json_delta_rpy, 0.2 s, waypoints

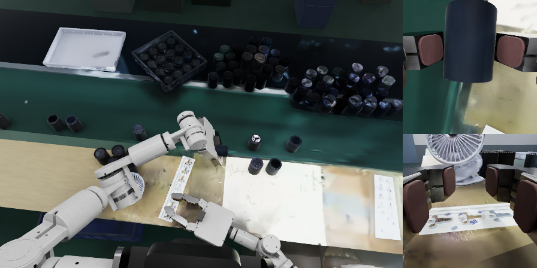R 329 143 63, 37 93 -6, 93 -37 -4, 51. L 613 -64 27, 17 -33 -93, -98 -13 -14, 37. Camera 19 -8 1278, 48 3 -88, 8 -100 1

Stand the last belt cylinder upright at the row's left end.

{"right": {"position": {"x": 0.2, "y": 0.0, "z": -0.2}, "grip": 0.56}, "left": {"position": {"x": -2.7, "y": 2.4, "z": 10.3}, "rotation": {"roll": 0.0, "pitch": 0.1, "yaw": 2.0}, "grip": 0.25}}
